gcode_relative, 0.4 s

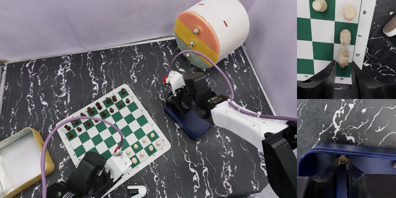R 415 -158 24, 51 39 -77, 60 -80 0, 10. L 179 142 40, 21 -36 -91, -86 -51 0, 25. Camera 144 2 754, 39 -7 -92, -18 -98 0

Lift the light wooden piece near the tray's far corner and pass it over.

T1 G91 G1 X-11.3 Y-10.5 Z21.2 A0.3 B0.0 C0.0 S0.0
T2 G91 G1 X6.5 Y-6.3 Z43.6 A-0.8 B-1.0 C-0.3 S27.4
